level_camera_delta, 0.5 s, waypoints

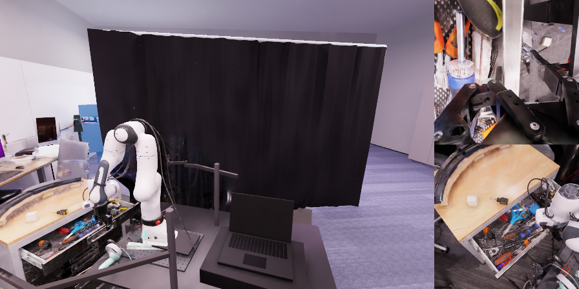R -712 832 1154, 7 100 -2, 91 -7 -42, 54. Camera 755, 0 24 97, 100 0 0

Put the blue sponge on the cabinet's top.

R503498495499499499499
